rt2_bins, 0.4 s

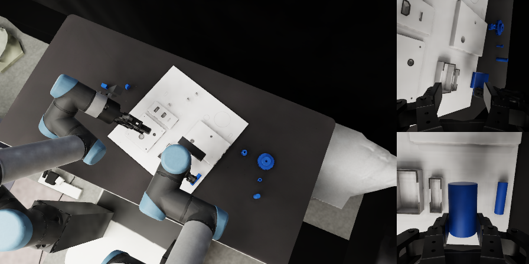R 359 -126 81, -1 2 -100, -26 -96 -2, 30. L 435 41 131, 0 -82 -57, 0 -57 82, 48. Camera 269 -231 1130, 22 9 -97, 39 -92 0

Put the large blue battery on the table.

0 132 168 124 196 130 152 254 128 128 128 128 128 128 110
